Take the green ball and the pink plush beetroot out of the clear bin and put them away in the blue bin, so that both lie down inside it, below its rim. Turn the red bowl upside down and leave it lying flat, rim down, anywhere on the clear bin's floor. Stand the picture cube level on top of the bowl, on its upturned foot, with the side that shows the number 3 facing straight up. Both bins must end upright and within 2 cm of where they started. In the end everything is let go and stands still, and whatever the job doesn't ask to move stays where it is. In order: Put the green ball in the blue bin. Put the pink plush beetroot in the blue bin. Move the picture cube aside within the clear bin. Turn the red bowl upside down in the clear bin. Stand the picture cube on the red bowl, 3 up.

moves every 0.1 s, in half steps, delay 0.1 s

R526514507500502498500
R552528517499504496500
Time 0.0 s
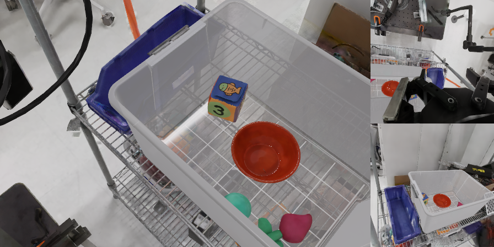C560 R442591315484598512419480555088e392521204

R560530519499506494500
R577538522499506492500
R586540525498506490500
R594540527498506490500
R573526523499502492500
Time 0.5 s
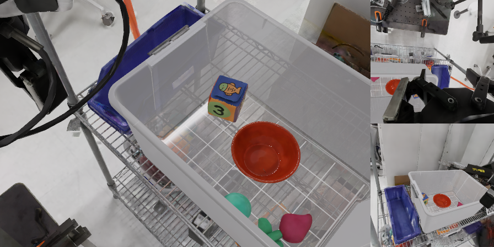C560 R452597318486598512421482559088e396520209

R578524526499502492500
R583524530498502490500
R595530531498504488500
R576522525498502490500
R578526526499504492500
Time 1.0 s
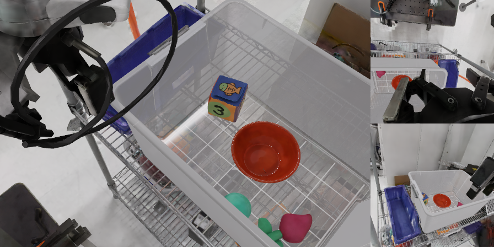C560 R464604322491599512423485562088e401520216

R585528529498504490500
R595532531498504490500
R578524524499504492500
R580526528499504492500
R585528529498504490500
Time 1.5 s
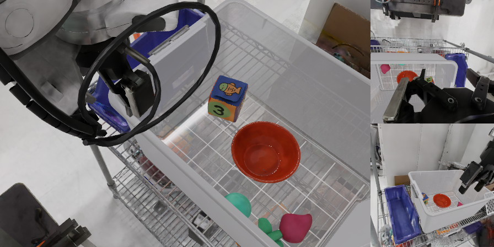C560 R476611325494599512425488565088e408520224

R595532531498506488500
R576524527498504490500
R578526528499506492500
R583528532498506490500
R596532533498508488500
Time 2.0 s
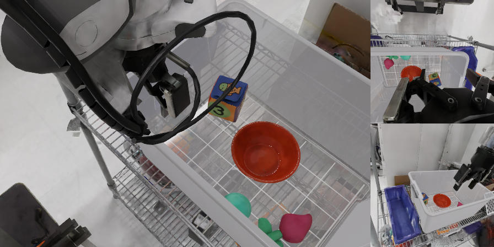C560 R488617329498599512426491567088e415522231

R578524526496506491500
R580528528497508492500
R585528531498508490500
R598532533498510488500
R578524526498508490500
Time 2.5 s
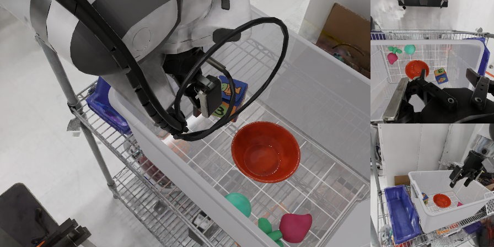C560 R500623333502599511428494569088e422525238

R576526527499508492500
R572522527499508492500
R572518525498508490500
R567516524498506490500
R555512521499506492500
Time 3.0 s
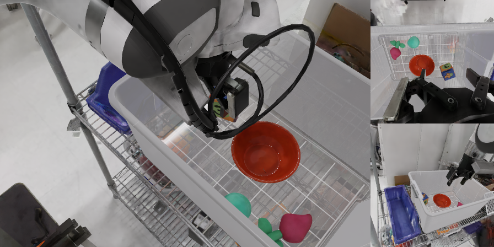C560 R511629336505599510430497571088e429530244

R548508518499506494500
R543506514499504494500
R541504513499504494500
R541504513499504492500
R539504511499504492500
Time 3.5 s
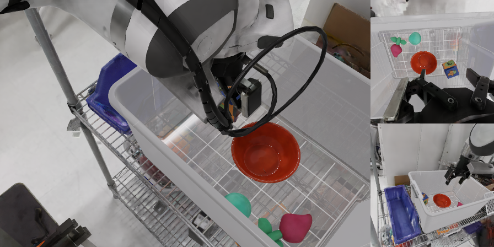C560 R516632338507599510431497572088e433532247

R539504511499504492500
R536502510499504494500
R530500509499504494500
R526498507499504494500
R521496506499504494500
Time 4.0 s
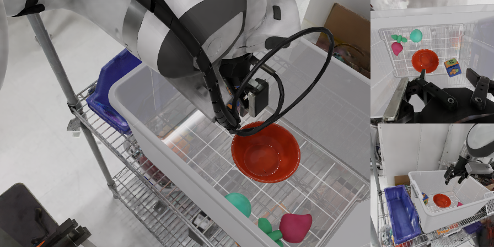C560 R519633339508599510432498573088e434534249

R519494505499502494500
R519494505
R519494505
R515494505
R511498504
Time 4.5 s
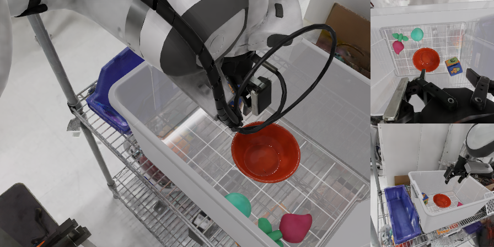C560 R520633340510599509432500573088e435534249

R506500501
hold
hold
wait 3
R504526489494500503500
R510554478487502506500
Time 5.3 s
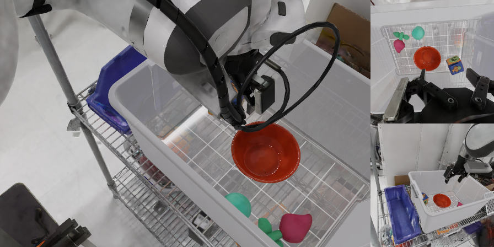C560 R522633340511599509432501574088e436535250

R511566474483502509500
R515580469480502512500
R515582469476500513500
R516584467476500515500
R514564475480500512500
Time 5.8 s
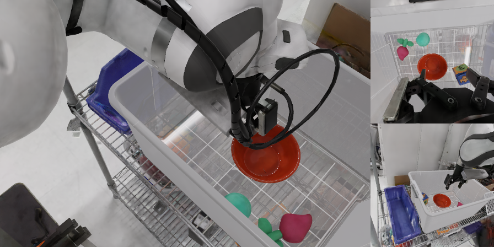C560 R524646335506600499433505574088e440540254

R516564475480500512500
R517568470478500512500
R518576466476500515500
R514562475480500512500
R516566475480500512500
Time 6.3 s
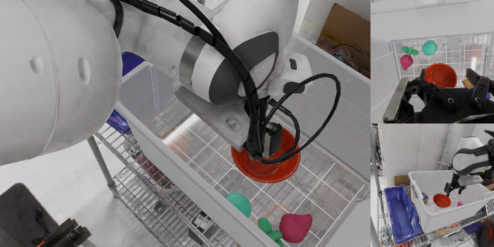C560 R527660329500599486433510574088e446549260

R517568472478500514500
R519572470476500515500
R518560476480500512500
R515558481484498511500
R511550482486498511500
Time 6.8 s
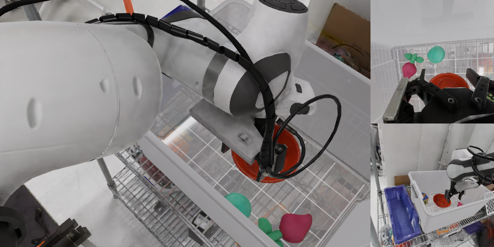C560 R530672324495597475433515573088e452559265

R507542482486498511500
R507534484488498510500
R504524489492498510500
R502520489493498507500
R498514490495498507500
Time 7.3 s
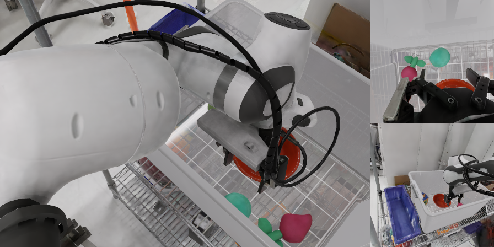C560 R531681321492594468433519572088e455569268

R496512489497496507500
R494512489497496507500
R494512489497496507500
R494512489497496507500
R494508491499496506500
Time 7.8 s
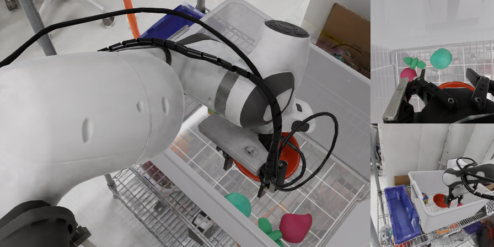C560 R531685320491594466433519572088e456571269

R497504492499498506500
R497500496
R497498496
R498496498
R495496497
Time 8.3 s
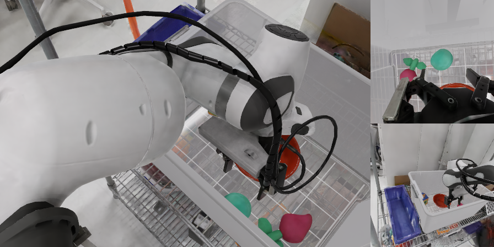C560 R532686319491594466433519572088e456572269

R495496497499496504500
R494498499
R494500501
R496500501
hold
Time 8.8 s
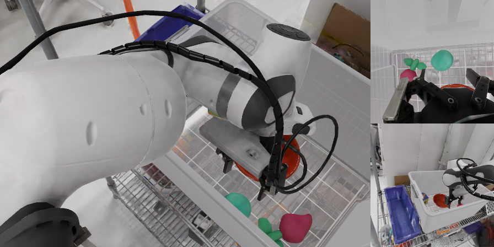C560 R531685318490593465432519571088e457572269

hold
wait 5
R496528491
R495550483
R494564477
R496568476
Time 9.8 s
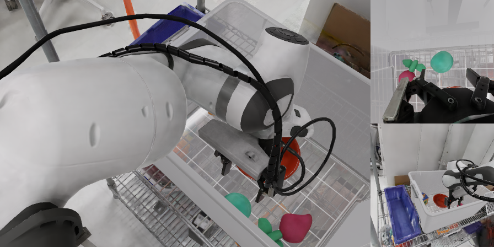C560 R530688318489593464431519570088e457573269

R498560476
R498548480
R501536482
R501524486
R502520487
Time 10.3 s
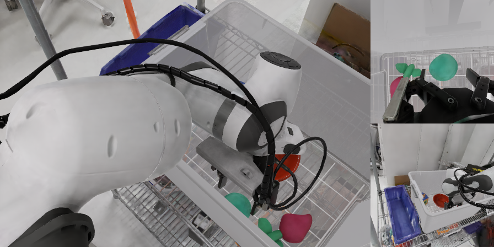C560 R529698315488592464431518570088e458577270

R502520487
R500522488
R499524486
R499522486
R502516487504502497460
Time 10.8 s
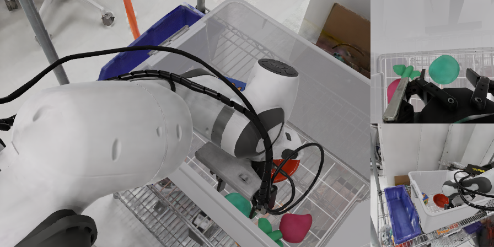C560 R529701314488593464431518570088e459578270

R504510489504502497460
R504506491504502497460
R503504493504502497460
R501504496504500497460
R501504496504500497460
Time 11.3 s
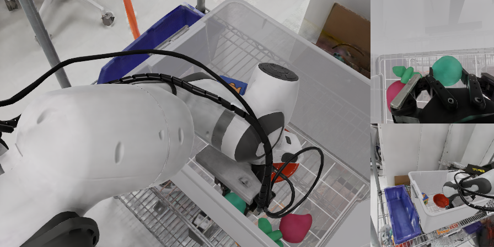C560 R529702313488593464431518570058e459578269

R501504496504500497460
R499500494502500498460
R499500494
R497500494
R497500494
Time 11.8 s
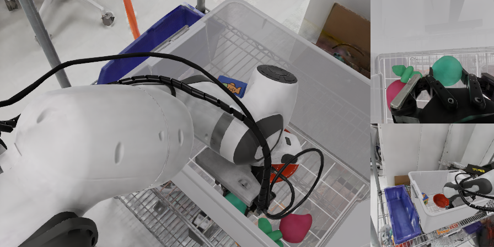C560 R530703313489593466431518570058e459577269

R497500494
R497500496
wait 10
R496462501500502502490
R496426501502502502490
R489382516513510506490
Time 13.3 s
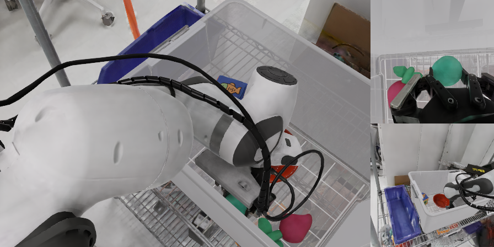C560 R529702312489593466431518571058e458575269

R483348532522516508490
R472332548531522513490
R461332556535526516490
R449346564538528517490
R439356568536530520490
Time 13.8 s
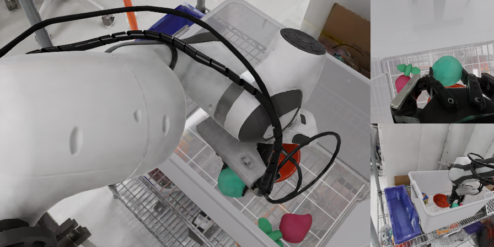C560 R526678321481596482440504580058e455562264

R430368572534532520490
R424374575530536521490
R418378576526538522490
R414382577524538522490
R409386578523540524490
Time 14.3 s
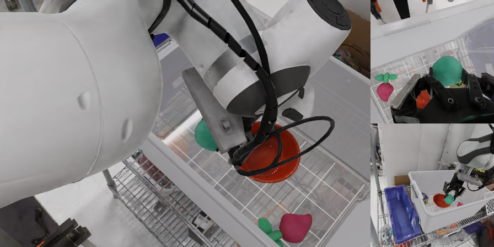C560 R513656337467594507459479589058e450550257

R404392577519542525490
R412408565514540522490
R423422555510536519490
R432434549507534515490
R456452537506526509490
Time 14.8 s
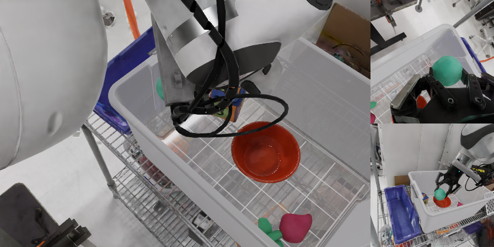C560 R495640351457586525484465592058e444542253

R454458539501528508490
R449460544500530510490
R438458552500534510490
R455464541501526506490
R451470542497530505490
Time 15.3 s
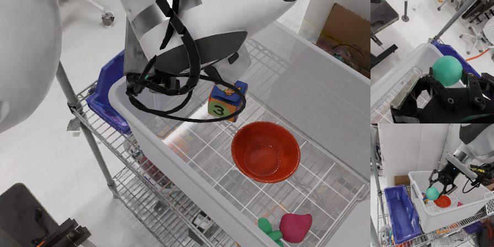C560 R483635359454582532502465593058e439539252

R447472542493534505490
R447474544493534505490
R440484548489540504490
R436492550482544503490
R456494539486534501490
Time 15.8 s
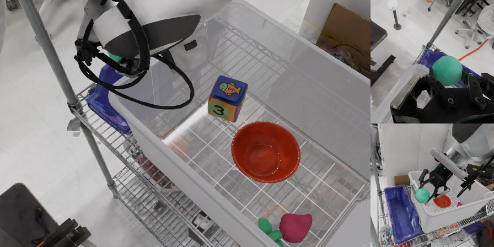C560 R472633367456582536522471593058e434536253

R462504535483536497490
R471516532478538492490
R481530530473542485490
R487540529470542479490
R497550529469542475490
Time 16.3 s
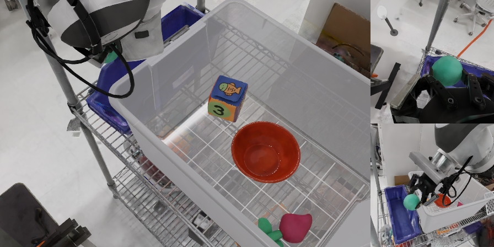C560 R461638373464587533543484589058e429536256

R509558527469542473490
R523566526470540469490
R534570528472538467490
R544572531473536464490
R549570536473534462490
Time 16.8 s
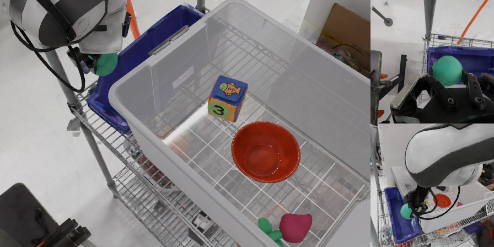C560 R459651373485597519562495578058e423538263

R558570540474532460490
R561570542476530458490
R562572541478528455490
R562570539477528453490
R552576539483520462490
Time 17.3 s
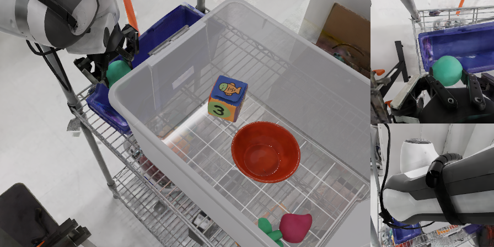C560 R466665374509600502575492566058e419547274

R542582541489512474490
R536586540493506483490
R535588538498502488490
R534588541500500490490
R530582543502500491490
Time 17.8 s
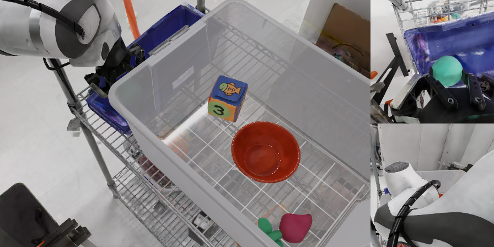C560 R469680375519598493578489561058e416558283

R524562542504500491490
R524552542505500493490
R522542541505498495490
R521536539505498495490
R521532539505498495490
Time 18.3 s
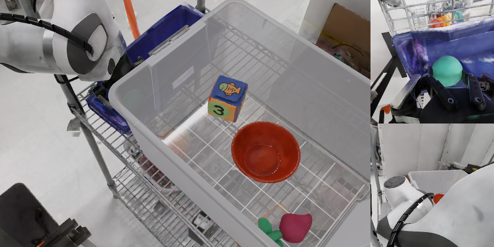C560 R471694376522597492578488561058e417568288

R519526537506500497490
R517522536506500497490
R517520536506500497490
R514520534506500497490
R514520534506500497490
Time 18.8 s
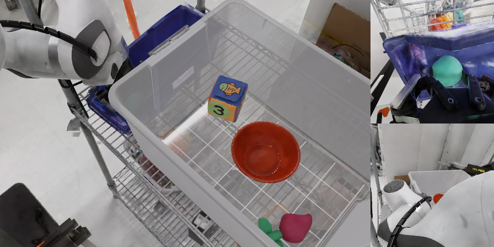C560 R471698377522597492578487562058e417572290

R514520534506500497490
R514516534508500499490
R514510532508500499490
R514506530506500499490
R512502530506500499490
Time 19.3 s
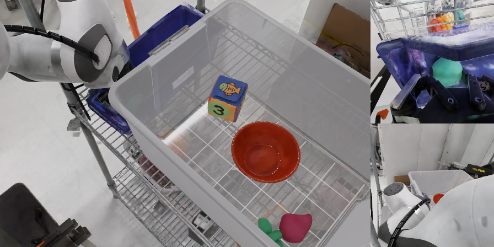C560 R472701378523597492578487562058e418574291

R512502530506500499490
R509502529
R509504525
R506504519
R504502511
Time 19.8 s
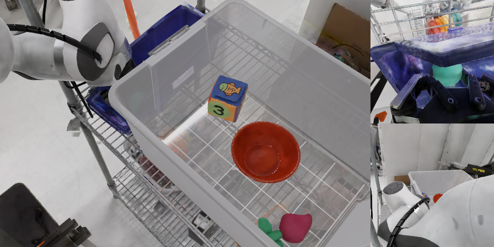C560 R473701380523597493578486561058e418576291

R501500506
hold
hold
hold
R499498496
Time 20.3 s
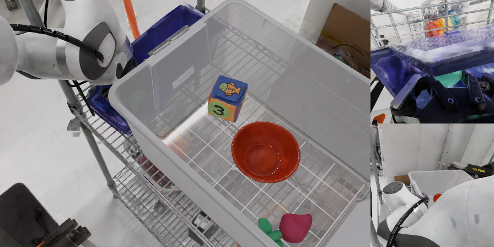C560 R473702382523597495578485561058e419577291

R499498496
R499498496
R499498496
R499498496
R499498496
R499498496
R499498496
R499498496
R499498496
R499498496
R499498496
R499498496500500500517
R499498496500500500517
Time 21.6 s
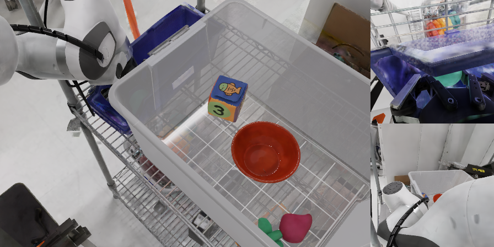C560 R473702382523597495578485561058e419577291

R499498496500500500517
R500498498500500500512
hold
hold
hold
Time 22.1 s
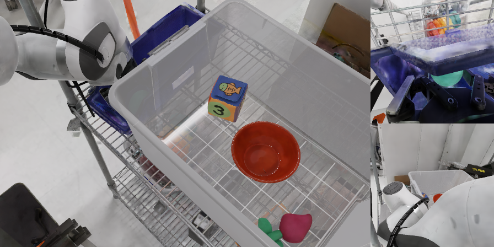C560 R473702381523597494578485561075e419577291

hold
hold
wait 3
R497462496
R495424493
R492380487
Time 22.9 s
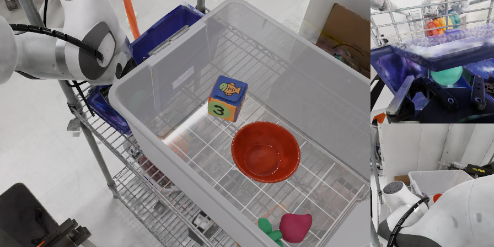C560 R473700382523597495578485561075e419575290

R488350480
R484338470494498503500
R481338465493496507500
R482360477494486521500
R484380489496478533500
